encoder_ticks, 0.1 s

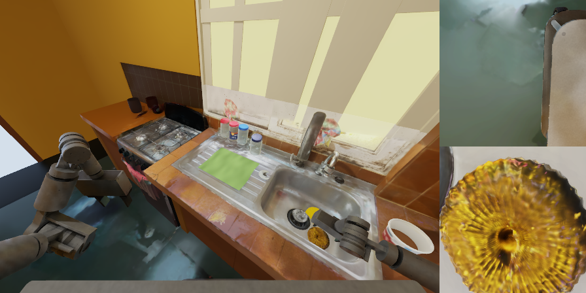R joints 115 -56 34 103 16 -89 -83, 377 -474 102, 32 -24 -92, -68 -73 -5, 82. L joints -128 -79 115 -112 -39 139 -44, 402 401 292, -2 -2 -100, -2 -100 2, 82. Torso joints 59. Base. Camera 71 2 809, 80 0 -60, 0 -100 0
3359,1410,2431,3215,2226,1037,1101,82,587,1148,3351,771,1602,3630,1551,82,59,0,0,2048

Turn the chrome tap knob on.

3386,1424,2542,3253,2333,1000,1149,82,587,1148,3351,771,1602,3630,1551,82,59,0,0,2048
